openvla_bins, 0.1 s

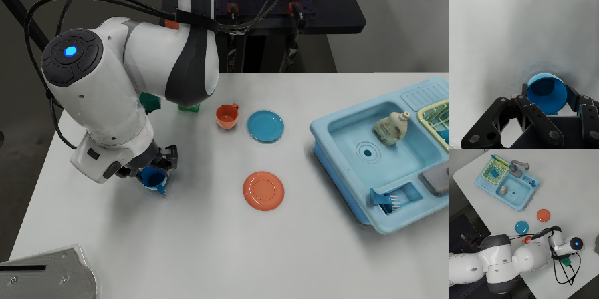R -164 56 560, -1 46 89, 98 -17 9, 57. Camera 558, 0 -46 -89

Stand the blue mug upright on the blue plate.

132 122 121 128 128 128 52
